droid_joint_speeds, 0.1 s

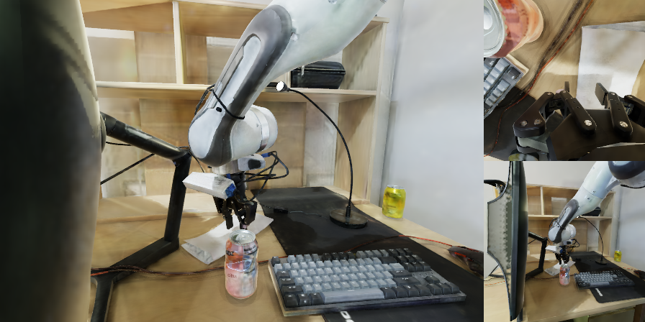R joints 34 46 -8 -88 -3 135 81, 644 306 66, 9 -11 -99, 78 62 0, 50. Camera 129 380 339, 97 -17 -16, -17 -99 0

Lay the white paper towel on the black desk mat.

[-0.15, 0.23, -0.01, 0.21, 0.04, 0.04, -0.15, 0.43]
